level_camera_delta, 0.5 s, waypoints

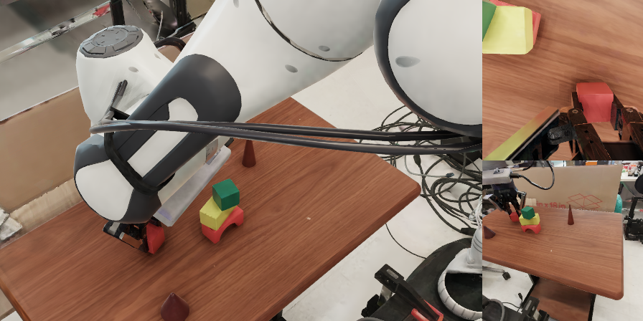R -136 706 530, 1 100 0, -48 1 -87, 30. Camera 730, 0 72 70, 100 0 0

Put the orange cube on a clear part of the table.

R501506499500500501518
